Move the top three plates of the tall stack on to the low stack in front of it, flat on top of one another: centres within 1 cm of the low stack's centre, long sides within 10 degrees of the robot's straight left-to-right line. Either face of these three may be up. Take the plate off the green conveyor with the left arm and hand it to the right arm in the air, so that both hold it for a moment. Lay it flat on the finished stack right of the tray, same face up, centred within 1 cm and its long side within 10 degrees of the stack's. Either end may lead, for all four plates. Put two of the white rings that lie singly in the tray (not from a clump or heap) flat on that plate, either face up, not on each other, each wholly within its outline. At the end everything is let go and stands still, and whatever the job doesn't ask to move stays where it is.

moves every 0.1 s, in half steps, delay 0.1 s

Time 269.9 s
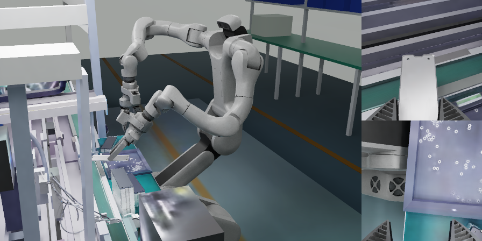C520 R437684725500600501410501457069e453578800 L422691659434575501501500600048e549642631 E500530

L531496554498540499490e512424410
L529496549497538501490e507412410
L524492536497536503490
L524492541499538502490
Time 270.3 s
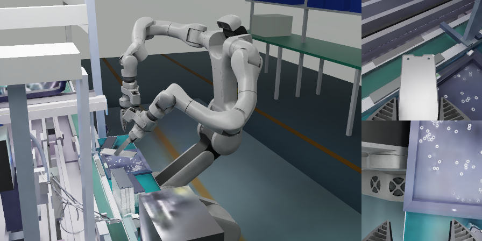C520 R437684725500600501410501457069e453578800 L429691673437575519530500596048e551630616 E500530

L526492548500540500490
L526492548499538502490e484428461
L524490551499538502490e481434468
L520486545498538504490
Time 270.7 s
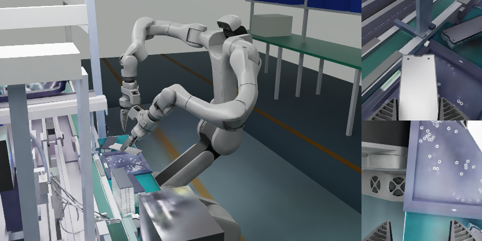C520 R437684725500600501410501457069e453578800 L436691685446576537555499583048e549617608 E500530

L519484549501538503490
L523488553501538503490
L517490546499534502490
L511494531500524500490
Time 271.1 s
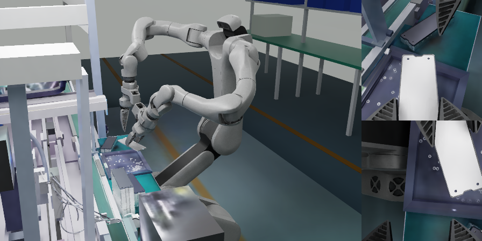C520 R437684725500600501410501457069e453578800 L442690695457575550576500565049e544610606 E500530

L507492525502520501490
L510496528502518501490
L509496525500516500490
L509498521500514500490
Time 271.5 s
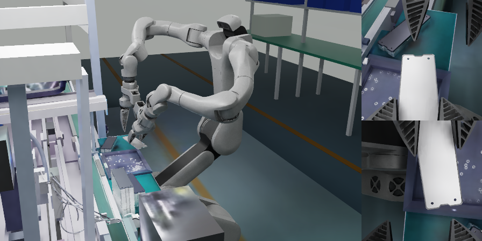C520 R437684725500600501410501457069e453578800 L444689701464575555584500554049e540607606 E500530

L506498516502512501490
L505498515502510501490
L505500513500508500490
L507500514500508500490
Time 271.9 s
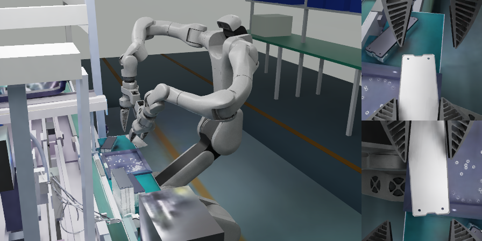C520 R437684725500600501410501457069e453578800 L446689704469575558589501546049e538606606 E500530

L509500515501510498490
L504500510501508498490
L500500504
hold
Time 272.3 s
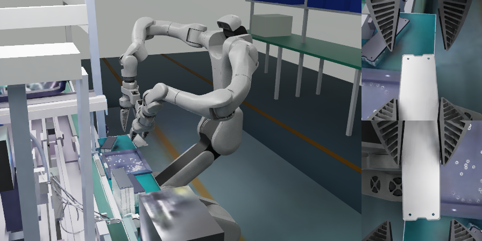C520 R437684725500600501410501457069e453578799 L446689706472575559591501542049e536605607 E500530

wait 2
R503508488
R507512479
R509514478
R510514487
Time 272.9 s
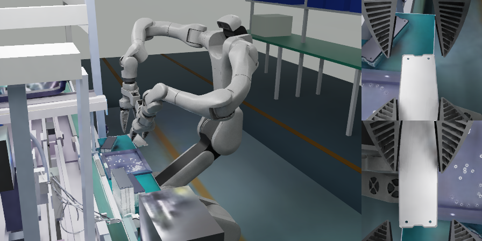C520 R437685723500600501410500456069e452579797 L447689706472575560591500542049e536605607 E500530

R508514490
R508514492e494498482
R506512492e494494482
R503510493
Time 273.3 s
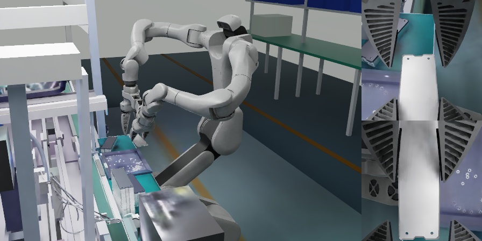C520 R439689721500600501410501456069e451580795 L447689706472575560591500542049e536605607 E500530

R504510491
R506508496500502500460
R505504498501502498460
R501500498500500500460e497490492
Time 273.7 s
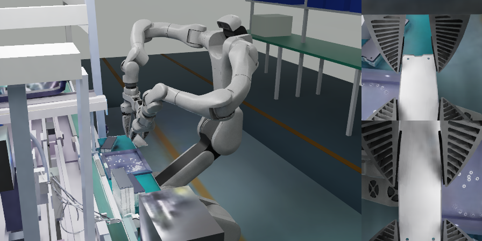C520 R439690720500600501410501456050e451580793 L446689706472575560591500542049e536605607 E500530

R501498498500500500460e498490495
R499496497500500500460
R501498498500500500460
hold
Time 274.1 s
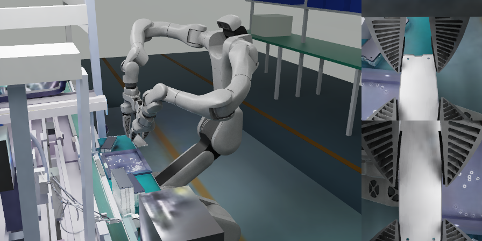C520 R439690720500600502410501456049e450579793 L446689706472575560591500542049e536605607 E500530

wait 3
L500498500500500500519
L500498500500500500519
L500500500500500500518
L500500500500500500505
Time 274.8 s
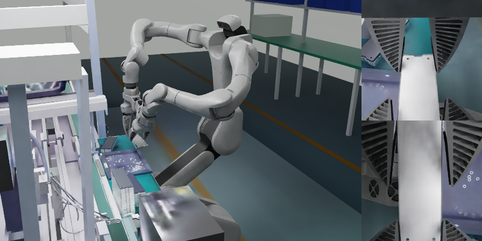C520 R439690720500600502410501456049e450579793 L446689706472575560591500542063e536605607 E500530

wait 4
L500498500
L503488493
L507480483
R498500506 L510468465
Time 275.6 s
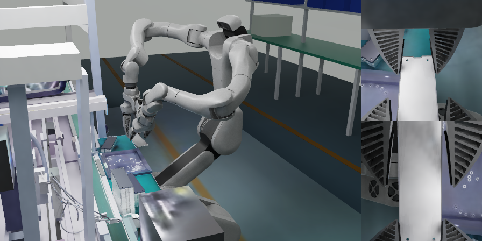C520 R439690720500600502410501456049e450579793 L447688705472575560591500542065e537604606 E500530

R495502511e500484504 L512460451496500498500
R492504520e505480515 L505466437490500498500
R487502527 L497474429486500496500
R482502534 L488482426483500495500
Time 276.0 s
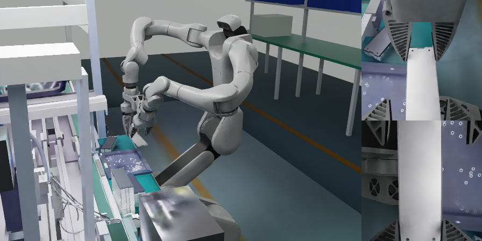C520 R438690723500600501410501457049e451576795 L449680695474578557591500541065e539597603 E500530

R481506540 L483488421481500494500
R483506541 L479490420481500494500
R485504541 L478488424483500495500
R485504541 L478488424483500495500
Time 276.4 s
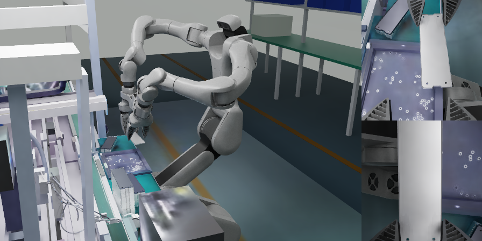C520 R435691729500600501410501457049e453575801 L448678682479585548592500540065e537590603 E500530

R482506542500502500490 L480488424481500494500
R482508542 L480486424481500494500
R484508543500504500490 L479484426483502495500
R485508541500506500490 L478486424483502495500
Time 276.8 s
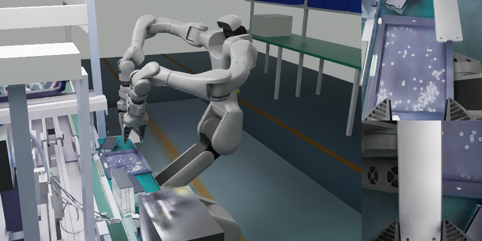C520 R432692737500600501409500458049e456575807 L445677668484591538592500539065e533583604 E500530

R485508541500508500490 L477486425483502495500
R484510543500510500490 L478486428483502495500
R483512545500512500490 L481486427483502495500e477446514
R484514543501514498490 L481488427483502495500e479444515
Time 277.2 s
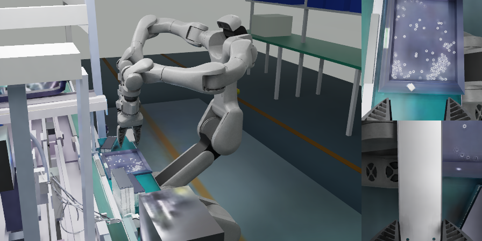C520 R428694746500600501407500464049e460576813 L444676652491596526593499537065e528575606 E500530

R484514543503516499490 L475480425483500499500
R486518544502520501490 L479488426484500498500
R490522546501524498490e517524522 L488498426484500496500
R491522546501526498490 L488500426486502496500e482462516
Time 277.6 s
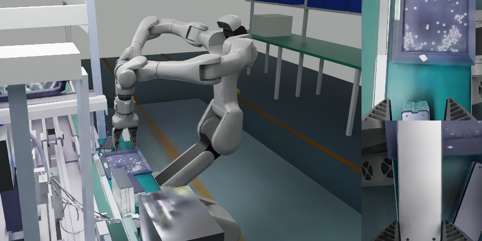C520 R425695751499600501403500474049e462578816 L441674639493598517593500537065e524569608 E500530

R490522546501526498490 L490502426488502497500e482460518
R492522544503526499490 L480494424487500499500
R489518541503524499490 L484498428487500499500
R497514529501514498490 L493504454492500499500
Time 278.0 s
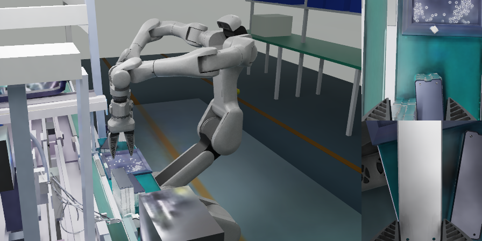C520 R422699759500600501400500491049e465582819 L439675625496600508593500536065e521563611 E500530

R497512523501510498490 L497506462494500500500
R497510518500510500490 L498508458493500497500e487476516
R495508517500510500490 L499508456493500497500e483472521
R499508517503508499490 L483490467495502502500
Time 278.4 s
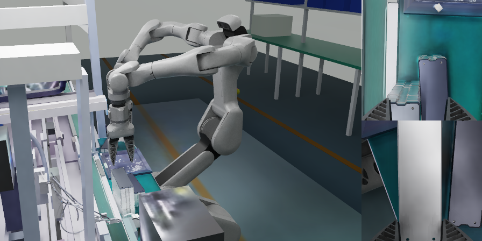C520 R421700762500600501400500499049e466583820 L440678616500600503593499537065e519562613 E500530

R499506513503506499490 L489494476
R500506511 L497502477496500500500
R500506511500504500490 L500504478e489484515
R501506509 L500504478e487480516
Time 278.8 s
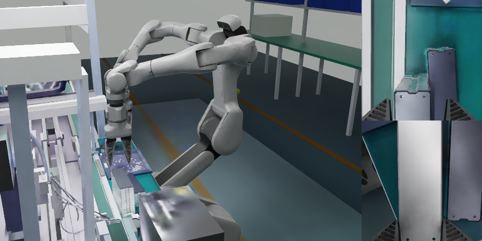C520 R421701764500600501400500501049e466583821 L440678612499600502593500536065e518560615 E500530

R501504509501504498490e498490499 L487492479497500503500
R501504507e497488497 L488496482
R494500504 L495502485496500498500
L498504488e491494511
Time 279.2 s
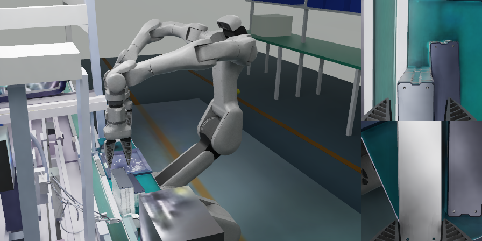C520 R420701765501600501400501504049e466582821 L439677609499600500593501537065e516558617 E500530

R503504503 L500504494
R505504504 L495498496
R505504504 L494498498
R502502501 L497500497
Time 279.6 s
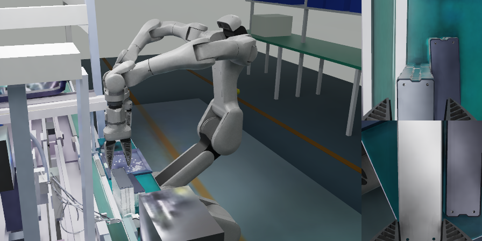C520 R420701765501600501400501504049e466582821 L439678609500600499593500536065e515557618 E500530

R502502501 L497500497
hold
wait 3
R488504497500502500490 L500504500
R477504493 L499510497
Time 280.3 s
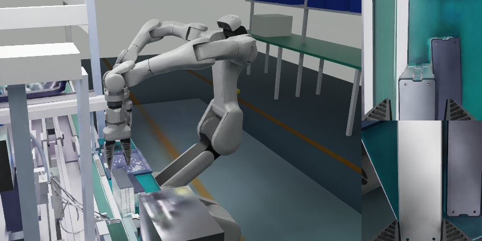C520 R420702765501600501400501504049e465582820 L439678608500600499593500536065e515558618 E500530

R459506483 L499518497
R445508475 L499522497
R444512474 L501522498e492500510
R449514477 L502520501e492496510
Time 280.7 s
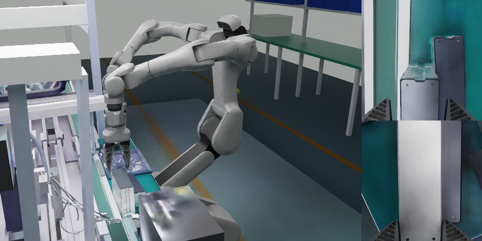C520 R411703763500600502400500505049e462583815 L439681607500600499593500537065e514559619 E500530

R472508484 L496506500
R485514489 L496502500
R484522491 L500504500
R490522492 L501504503
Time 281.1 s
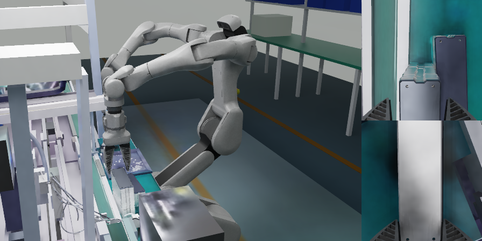C520 R405706761501600502400500505049e458584810 L438683607500600499593501536065e513559620 E500530

R499516493 L502504501e496488509
R500510494 L502504501e495488511
R498506495 L494494500
R499502493499500502517 L497496503499502502460
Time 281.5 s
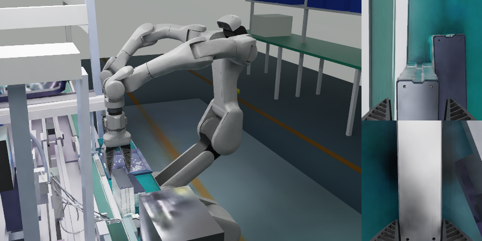C520 R405709761501600502400501505049e458586809 L438683608499600500593501536065e512558621 E500530

R499500493499500502517 L503502499500502500460
R498500495500500500516 L503502499500500500460
R500500496 L503502499500500500460e497492507
R500492496 L500494500500500500460e497488507
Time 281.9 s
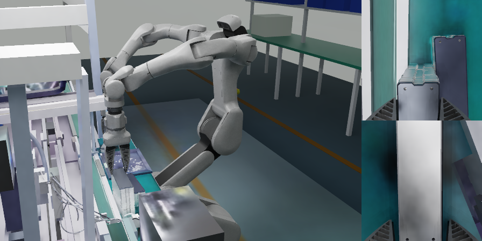C520 R404710761501600502400500504063e457586808 L439683607499600499593501536049e512557621 E500530

R500486496 L497486501
R499474497 L499476502
R497464501 L501468503
R496474505 L501478503
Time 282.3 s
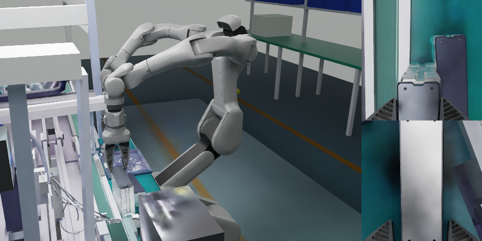C520 R405707759501600501400501504063e457585808 L438680607499600499593501536049e512556622 E500530

R497488507 L502492501
R498498510e504506506 L504500502
R500500511e504506506 L504500502
R501502507 L504500502
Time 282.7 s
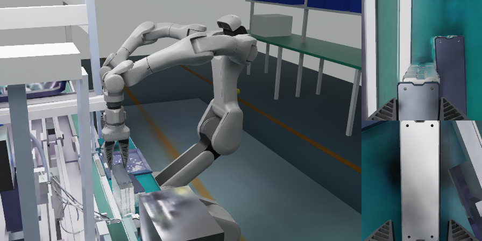C520 R404704759501600501400501504063e458584809 L438678607499600499593501535049e513554622 E500530

R501502507
R500502506
hold
hold
